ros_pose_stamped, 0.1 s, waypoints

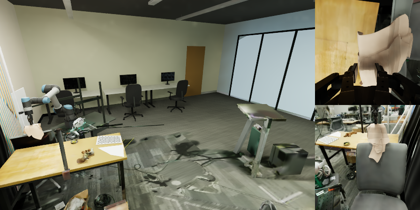R 615 349 280, 7 13 -99, -47 -87 -15, 32. Camera 1218 2457 1076, -80 -50 -33, -53 85 0
pose: {position: {x: 0.6155, y: 0.3491, z: 0.2803}, orientation: {x: -0.967, y: 0.242, z: -0.019, w: 0.074}}
gripper: {position: 0.0324}

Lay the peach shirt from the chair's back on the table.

pose: {position: {x: 0.6251, y: 0.3798, z: 0.3844}, orientation: {x: -0.964, y: 0.241, z: -0.026, w: 0.111}}
gripper: {position: 0.0201}
